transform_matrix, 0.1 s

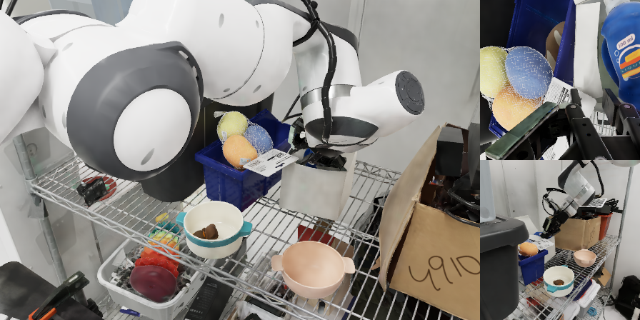R 811 -34 156, 29 65 -71, 20 -76 -62, 29. Camera 84 -394 672, 68 48 -55, 58 -81 0
matrix: 0.936 0.199 0.289 0.811 -0.037 -0.762 0.647 -0.034 0.349 -0.616 -0.706 0.156; gripper: 0.029

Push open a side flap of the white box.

matrix: 0.932 0.201 0.303 0.819 -0.040 -0.772 0.635 -0.035 0.361 -0.603 -0.711 0.149; gripper: 0.030
